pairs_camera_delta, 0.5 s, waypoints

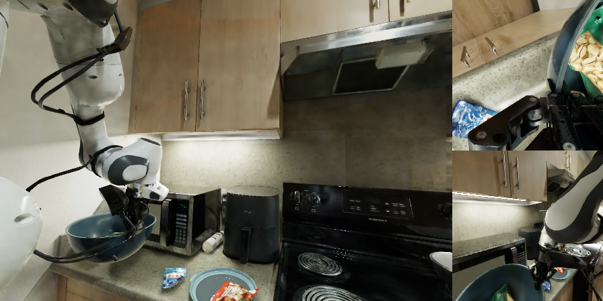R -331 298 618, -28 95 13, -71 -29 64, 5. Camera 424, 3 -100 7

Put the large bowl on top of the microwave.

position x=+1 y=-181 z=+9 rotation rx=-0.5 ry=+8.3 rz=-1.2 grip=-5
